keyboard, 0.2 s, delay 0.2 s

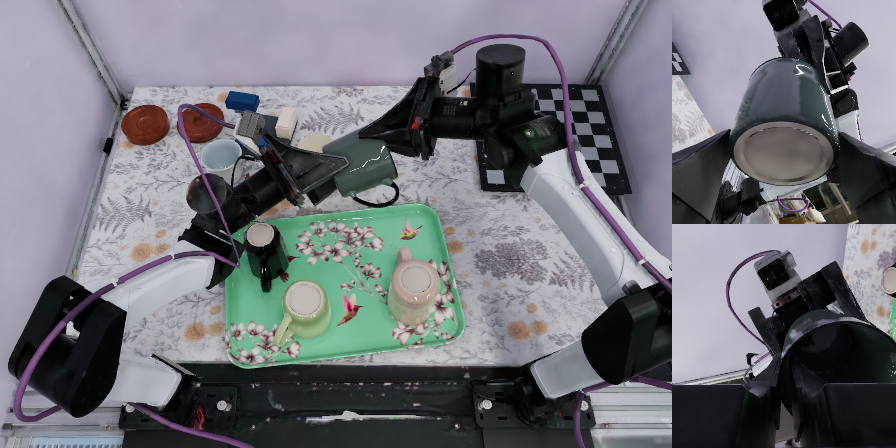R 32 568 486, -93 23 29, 22 97 -5, 8. L -11 619 464, 84 -27 48, -5 -91 -42, 88. Camera 948, -2 86 51, 100 3 0

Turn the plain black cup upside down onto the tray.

R> x8 L> d3
